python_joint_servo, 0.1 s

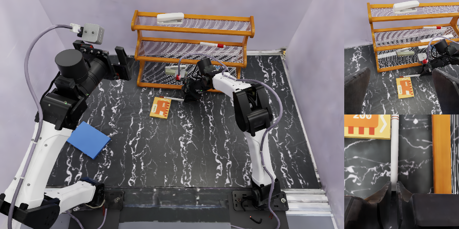R joints 21 133 101 -30 -41 -48, 455 -38 19, 10 72 -68, 99 -16 -3, 9. L joints -21 64 84 -27 -1 -7, 324 176 428, 93 -34 -11, -33 -94 12, 92. Camera -189 4 946, 52 2 -86, 1 -100 -2
right.servo_j([0.368, 2.325, 1.759, -0.524, -0.707, -0.846])
right.gripper.move(0.009)
left.servo_j([-0.366, 1.116, 1.464, -0.464, -0.017, -0.130])
left.gripper.move(0.092)

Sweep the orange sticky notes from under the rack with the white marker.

right.servo_j([0.393, 2.340, 1.781, -0.513, -0.744, -0.864])
right.gripper.move(0.000)
